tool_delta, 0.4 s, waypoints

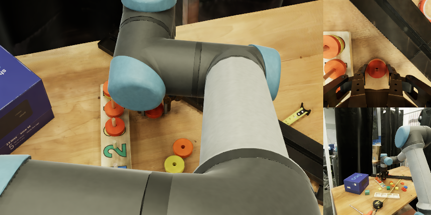R -26 755 513, 0 100 0, 100 0 9, 33. Camera 779, -1 83 56, 100 2 0

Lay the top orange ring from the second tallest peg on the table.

R500501502500500500467
